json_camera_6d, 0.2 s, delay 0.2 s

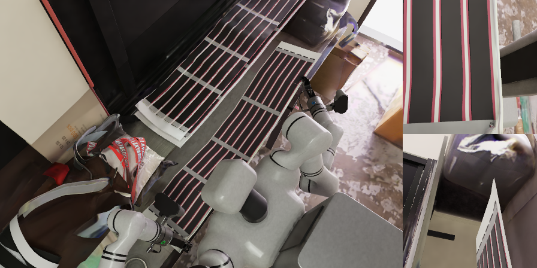R 425 -232 1278, -11 -75 65, 33 58 74, 10. L -43 368 1007, 44 46 77, 71 35 -61, 9. Camera 1242, 0 -43 -90
{"right": {"position": [0.425, -0.232, 1.278], "rotation": [0.937, -0.297, -0.184, 0.331, 0.585, 0.740], "gripper": 0.010}, "left": {"position": [-0.043, 0.368, 1.007], "rotation": [0.553, -0.816, 0.167, 0.707, 0.352, -0.614], "gripper": 0.009}}

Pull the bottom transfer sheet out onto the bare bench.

{"right": {"position": [0.402, -0.196, 1.317], "rotation": [0.955, -0.254, -0.154, 0.278, 0.585, 0.761], "gripper": 0.000}, "left": {"position": [-0.075, 0.400, 1.040], "rotation": [0.559, -0.808, 0.185, 0.745, 0.391, -0.540], "gripper": 0.000}}
